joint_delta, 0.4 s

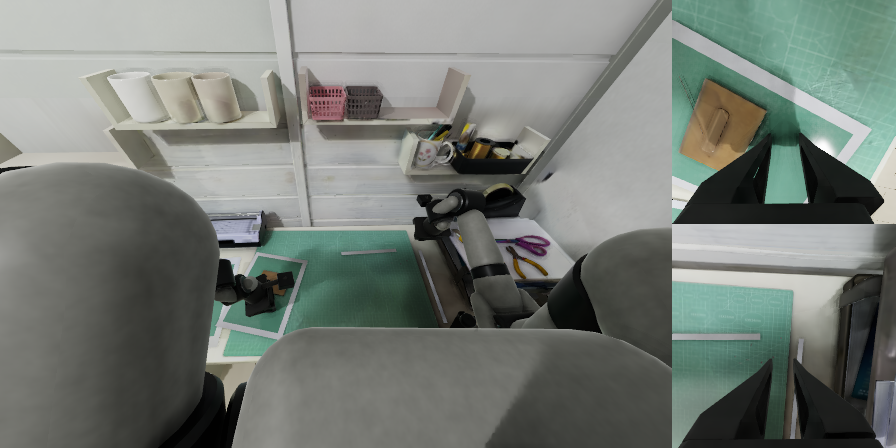R joints -4 17 2 -113 32 89 13, 531 -229 113, 37 3 -93, 9 -100 0, 25. L joints -38 70 -79 -106 18 23 -21, 335 248 17, 9 -25 -96, -95 -32 0, 34. Torso joints 691. Base. Camera 64 59 646, 70 -1 -72, 0 -100 1

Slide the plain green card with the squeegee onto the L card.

R500500500500500500500501 L507543512542497434480501 B500500500
